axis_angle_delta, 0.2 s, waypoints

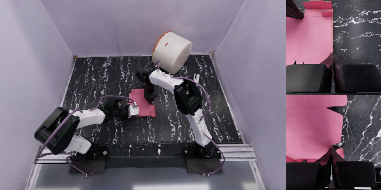R 313 -32 31, 3 -5 -100, 2 -100 5, 1. L 210 71 29, 11 -81 -57, -99 -4 -14, 1. Camera -127 16 856, 51 0 -86, -1 -100 0

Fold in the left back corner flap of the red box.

right position: 0.4 0.0 0.5; rotation: -0.21 -0.98 0.00 1.6; gripper: 0.0
left gripper: 0.0
